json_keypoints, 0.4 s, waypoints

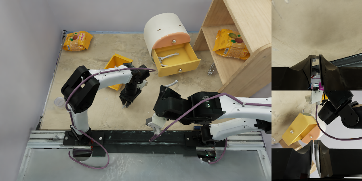R 144 -69 277, 64 38 -67, 19 76 62, 13. L 181 91 45, -5 4 -100, -59 -81 0, 18. Camera -168 31 879, 46 1 -89, 1 -100 -1
{"right": {"points": [66.9, -114.5, 357.2, 140.6, -81.5, 267.1, 147.0, -56.5, 287.3]}, "left": {"points": [187.8, 86.0, 164.5, 170.2, 75.8, 44.7, 192.6, 106.8, 44.9]}}

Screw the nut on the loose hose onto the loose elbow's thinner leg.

{"right": {"points": [67.2, -115.3, 357.5, 141.6, -76.2, 271.2, 145.3, -61.0, 283.6]}, "left": {"points": [186.9, 85.3, 177.2, 177.1, 80.7, 57.3, 188.9, 96.9, 57.3]}}
